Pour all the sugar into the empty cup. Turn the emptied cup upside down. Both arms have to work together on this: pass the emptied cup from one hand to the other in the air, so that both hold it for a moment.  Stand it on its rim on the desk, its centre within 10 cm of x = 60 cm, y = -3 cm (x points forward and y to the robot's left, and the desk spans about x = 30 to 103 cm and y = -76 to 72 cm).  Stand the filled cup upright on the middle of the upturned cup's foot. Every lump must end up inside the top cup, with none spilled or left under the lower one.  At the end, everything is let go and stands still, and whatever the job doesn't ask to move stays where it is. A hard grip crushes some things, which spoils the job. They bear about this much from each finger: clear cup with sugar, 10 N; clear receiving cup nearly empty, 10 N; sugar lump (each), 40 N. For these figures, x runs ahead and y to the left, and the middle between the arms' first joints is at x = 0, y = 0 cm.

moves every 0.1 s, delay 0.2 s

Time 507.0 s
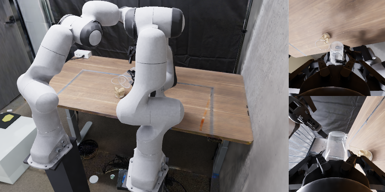C536 R475671536439494579509598515077e507561446 L484658545473586457584500446067e428581484

L492513490503503499500
L492513491503503499500
L494510494503503499500
L495509497503502499500
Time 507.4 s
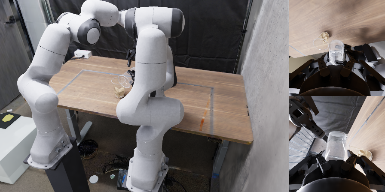C536 R475671536439494579509598515077e507561446 L482661542472586457584500445067e427578482

L496509499503502498500
L497509501503502498500
L498510501503502499500
L499511502503501499500
